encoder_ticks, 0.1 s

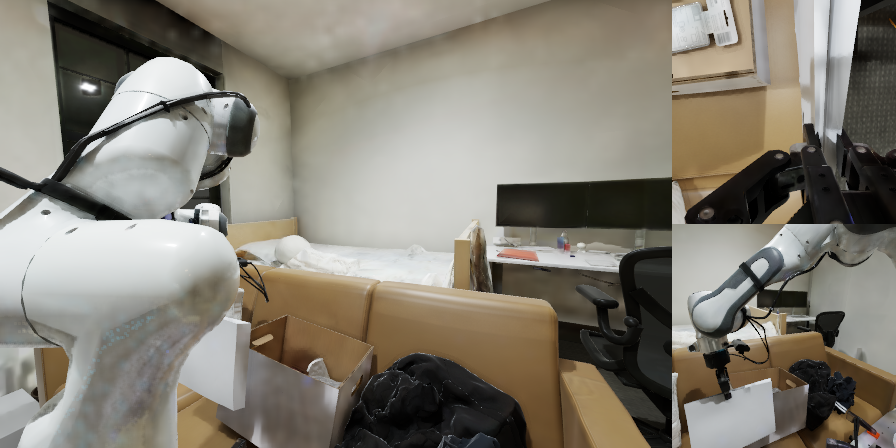R joints 23 33 22 -104 -12 123 -34, 430 409 377, -17 -13 -98, -98 8 16, 12. Camera -121 -304 721, 90 44 -8, 44 -90 -1
2311,2422,2301,866,1911,3451,1659,12

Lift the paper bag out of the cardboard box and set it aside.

2313,2483,2292,891,1891,3475,1642,0
